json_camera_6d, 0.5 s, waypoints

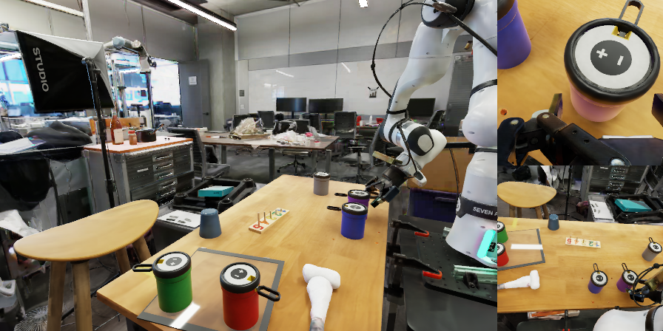R 450 139 968, -69 71 16, -2 -24 97, 82. Camera 426, -1 -97 -23
{"arm": {"position": [0.450, 0.139, 0.968], "rotation": [-0.723, -0.668, -0.177, -0.020, -0.236, 0.971], "gripper": 0.082}}

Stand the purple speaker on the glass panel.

{"arm": {"position": [0.423, 0.148, 0.968], "rotation": [-0.712, -0.678, -0.184, -0.033, -0.230, 0.973], "gripper": 0.083}}
